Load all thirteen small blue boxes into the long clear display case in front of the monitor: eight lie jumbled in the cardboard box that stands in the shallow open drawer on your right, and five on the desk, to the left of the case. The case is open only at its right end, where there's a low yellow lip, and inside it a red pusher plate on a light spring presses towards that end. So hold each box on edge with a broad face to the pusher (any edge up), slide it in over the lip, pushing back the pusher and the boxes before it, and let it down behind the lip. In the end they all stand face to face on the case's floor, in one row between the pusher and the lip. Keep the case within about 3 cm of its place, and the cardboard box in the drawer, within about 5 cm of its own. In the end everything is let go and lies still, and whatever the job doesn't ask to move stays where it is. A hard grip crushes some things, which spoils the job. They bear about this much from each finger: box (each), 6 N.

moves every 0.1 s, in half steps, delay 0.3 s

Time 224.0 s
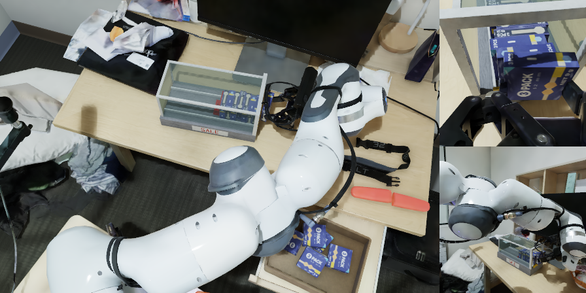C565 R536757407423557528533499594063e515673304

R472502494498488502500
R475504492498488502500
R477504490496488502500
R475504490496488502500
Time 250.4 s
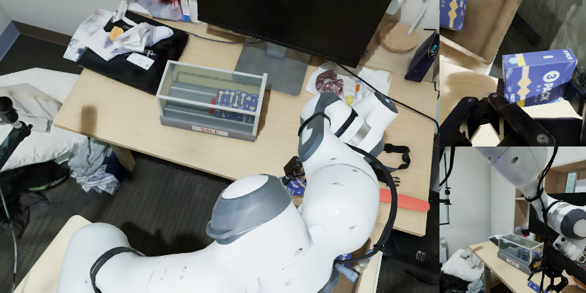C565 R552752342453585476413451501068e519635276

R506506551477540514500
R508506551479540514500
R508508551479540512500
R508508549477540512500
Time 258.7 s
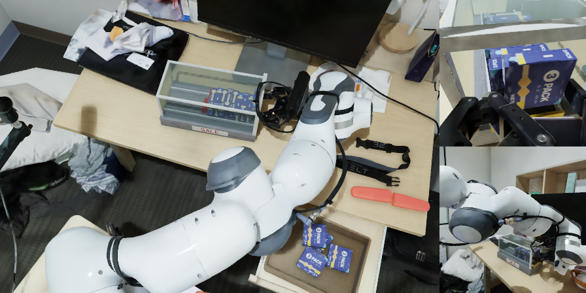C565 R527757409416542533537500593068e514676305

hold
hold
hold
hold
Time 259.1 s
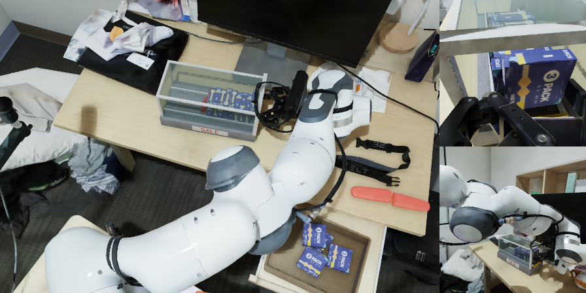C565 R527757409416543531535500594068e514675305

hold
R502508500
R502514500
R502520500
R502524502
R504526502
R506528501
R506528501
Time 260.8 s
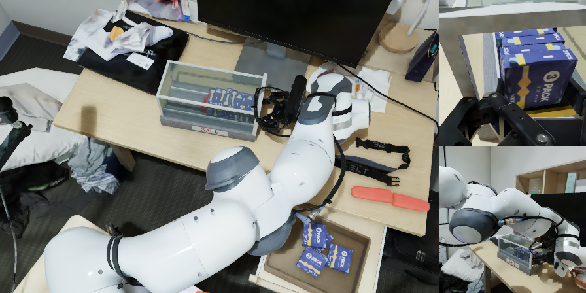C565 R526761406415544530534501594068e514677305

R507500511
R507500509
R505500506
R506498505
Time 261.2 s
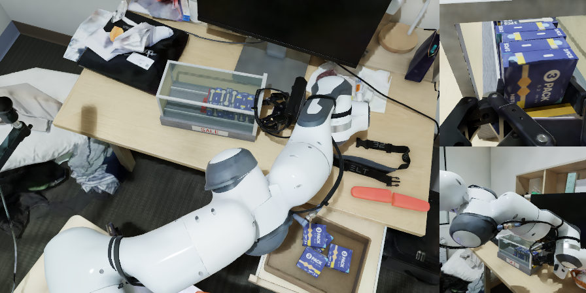C565 R527762407415543530534501594068e513680306

R504498502
hold
hold
hold
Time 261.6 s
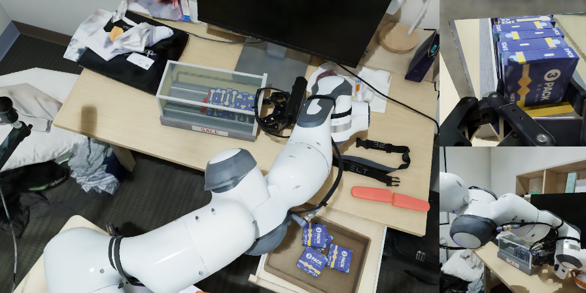C565 R527763407415543531534500594068e513681306

hold
hold
hold
hold
hold
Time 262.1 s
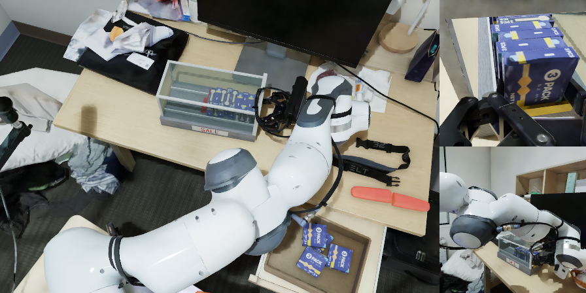C565 R527763408416544531535499594068e513681306

R502498498498500502506
R506498501498500502506
R516494495498504502506
R527492492500506502500
R548486480500510502500
R569478470500514502500
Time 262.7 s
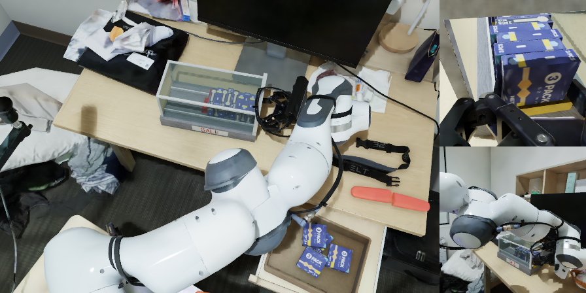C565 R528763408416544532536500593075e513681306

R582472459496516500513
R586466453492516499513
R580462453488516497510
R577460450482518494500
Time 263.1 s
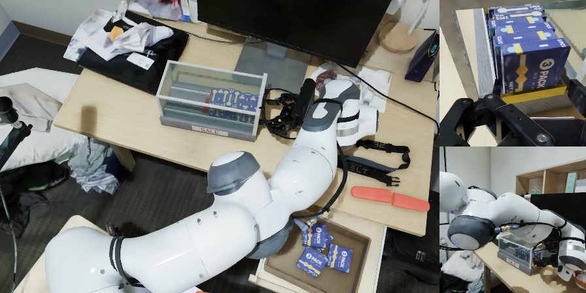C565 R535762405418545536540501592076e514680304

R573460448477520492500
R556468451477518492500
R547470440476522494500
R544474428474528494500
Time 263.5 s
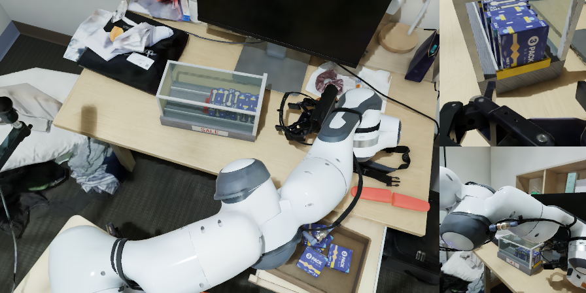C565 R550757399424549543551505586088e518676298

R532478429476526494500
R524480414476528496500
R516484403474532494500
R508486410478528496500
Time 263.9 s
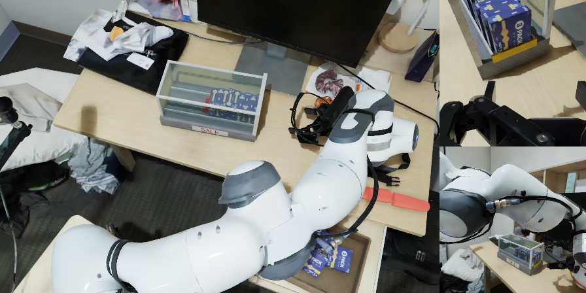C565 R560754392432557547563511577088e521664292

R503488400476530494500
R499490396474532494500
R496490407476530494500
R492490403476532494500
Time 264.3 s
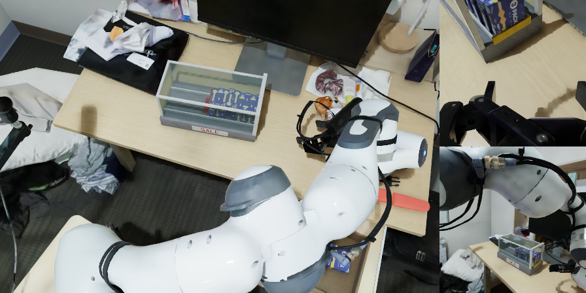C565 R565754383440563550572515567088e522652285

R493490399477534492500
R492490409479530492500
R490490405479532492500
R491492401477536492500
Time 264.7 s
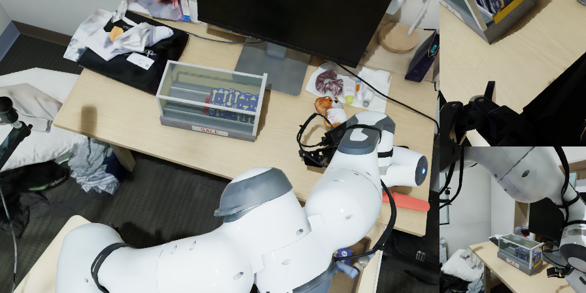C565 R567756369452572551584519551088e520638278

R491490413478532494500
R490490409479532492500
R492490407479534492500
R491490419481532492500
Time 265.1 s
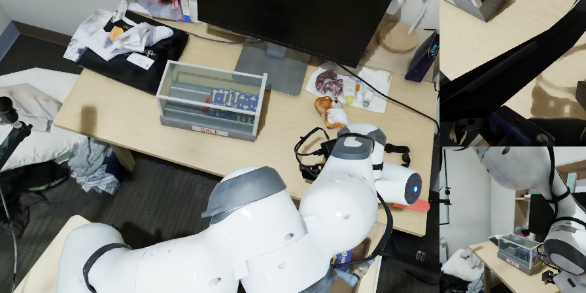C565 R568758356464579550591520535088e516628275

R489492413481534492500
R490492409479536492500e455442486
R491492419481532492500e461450489
R489492415481532492500
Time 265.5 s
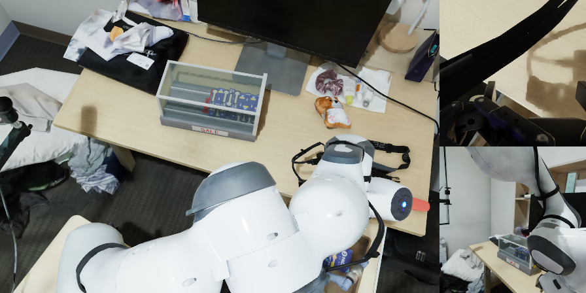C565 R568759346473584546596519520088e512621273

R492494411479534492500
R493492421483530492500
R493494419481532492500
R493496415479534490500
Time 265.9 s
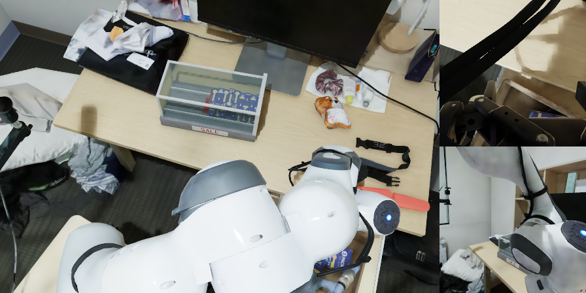C565 R567761332486591540599516500088e507615272

R494496427481530492500
R492500427481532492500
R495502423481534490500
R498500434483530490500
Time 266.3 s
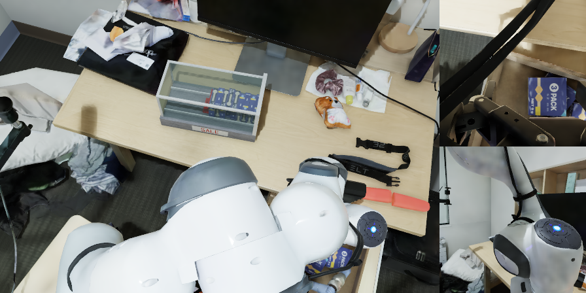C565 R567763320494594533598511485088e505612271

R496506427481532490500
R499510424481534490500
R500508436483530492500
R500518436483532492500
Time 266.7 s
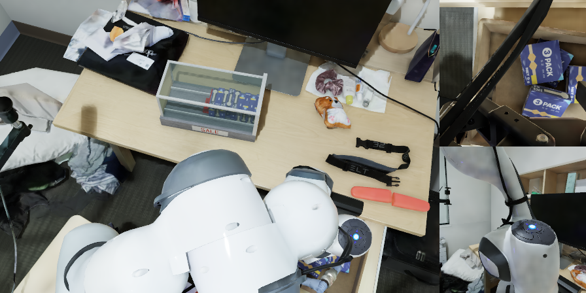C565 R566767307504597522594504467088e503611274

R503524440483532492500
R505532442483530492500
R508542459485524493500
R512546475488518495500
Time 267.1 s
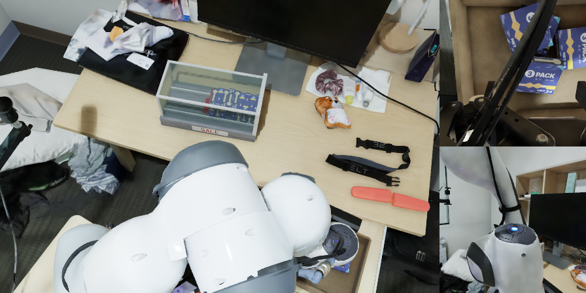C565 R565769297510599512589497454088e502611277

R513546489492512495500
R516542495496510498500e529538519
R522536498496508498500
R524526500498506498500
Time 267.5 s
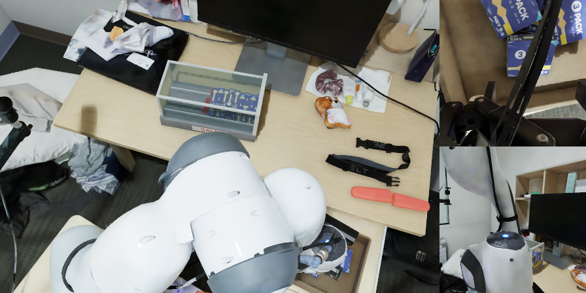C565 R564775290514599503583490444088e504615282

R524522506
R523522510
R523522514
R521524516
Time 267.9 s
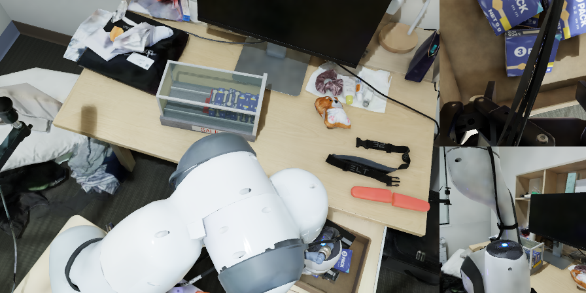C565 R564779289514599501581489442088e506618283

R521520516
R519516514
R519510512
R517508512
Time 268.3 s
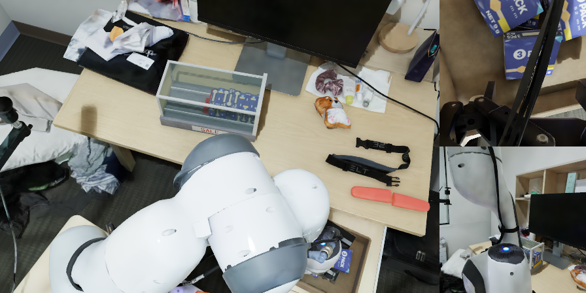C565 R565781289514599501581489442088e508620284

R517506512
R517506512
R513506509
R508506505
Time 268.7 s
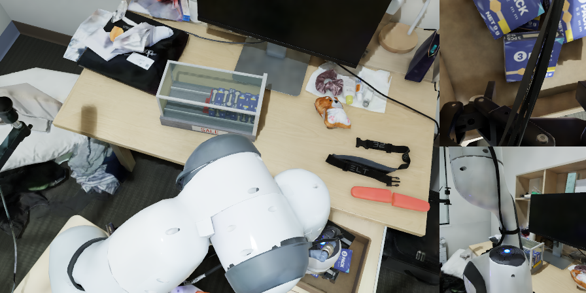C565 R565782290515599501581489442088e508621284

R504504500
hold
hold
hold
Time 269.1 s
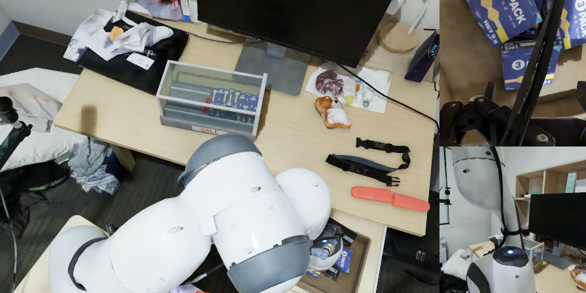C565 R567783291515599501581488442088e509622285

R498498498
R498498498
hold
hold
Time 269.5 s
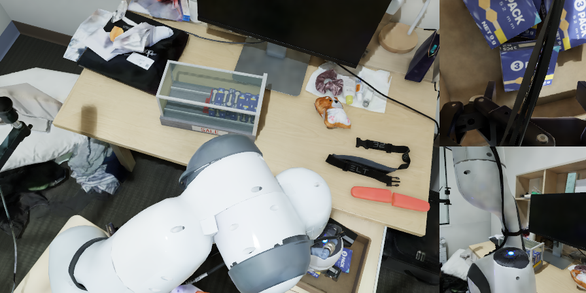C565 R567783291515599501580488441088e509623286

R496498500
R496498500
R500514502496496502500
R502528504494494503500
R505538506492492505500
R507542507492494505500
R510534505494496503500
R510530503
R508528503
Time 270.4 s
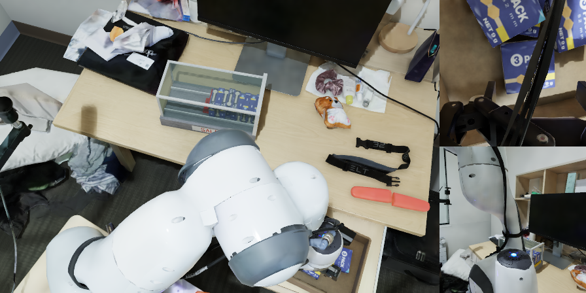C565 R567785291514599499582488444088e509624288

R508528503
R508528503
R506522503
R506522503
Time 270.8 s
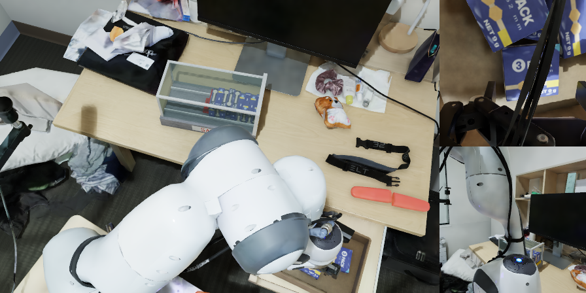C565 R568789291513599497583487446088e510628292

R506520503
R504516504
R504512502
R504510502
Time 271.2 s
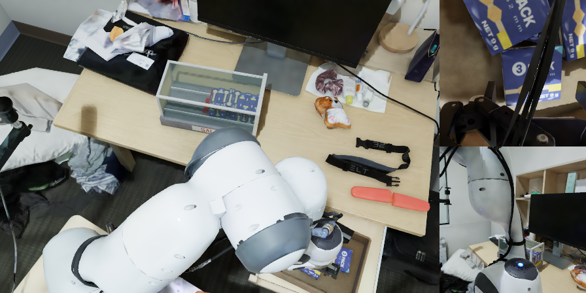C565 R568791292513599496583487446088e511630292

R504508504
R502508502
R502506502
R500506502
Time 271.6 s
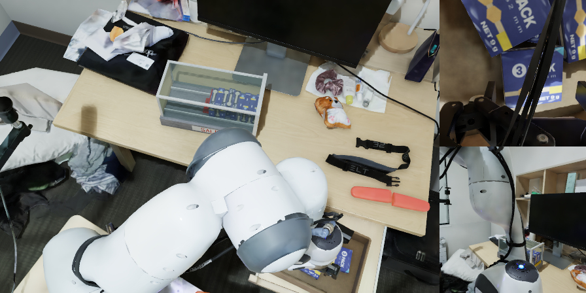C565 R569792292513599496583487446088e511631293

R502504502
hold
hold
hold
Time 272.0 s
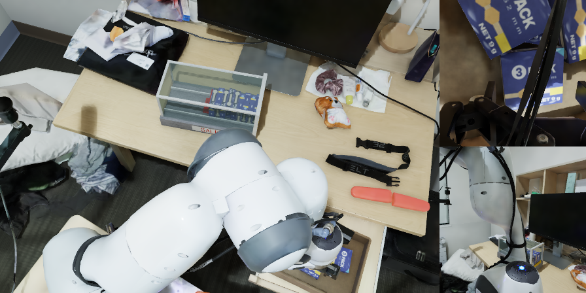C565 R569793292513599496582487445088e512632293

hold
hold
hold
hold
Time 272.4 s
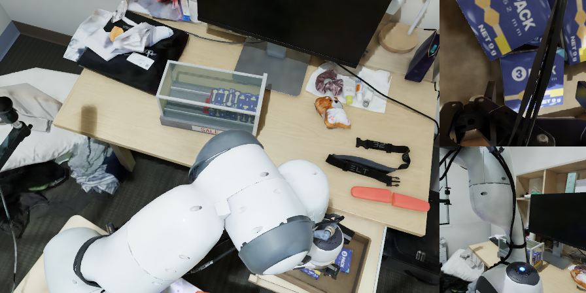C565 R569793292513599497583488445088e512632292

R496476498
R493454493
R489434489
R483414485
R479426486
R477444490
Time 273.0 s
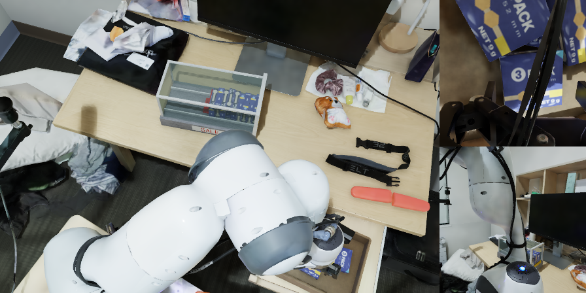C565 R569792292513599497583487445088e512631292

R474464494
R474478494
R476484494
R480484494
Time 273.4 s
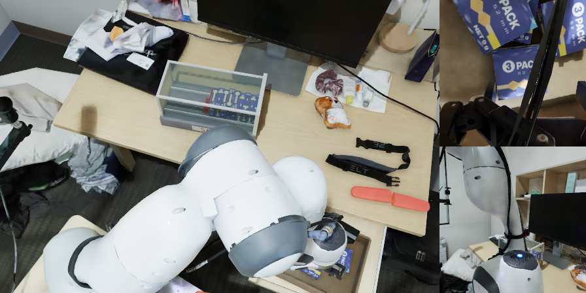C565 R570784291515599497582486444088e508625291

R484484497
R490486501
R496490502
R498496500
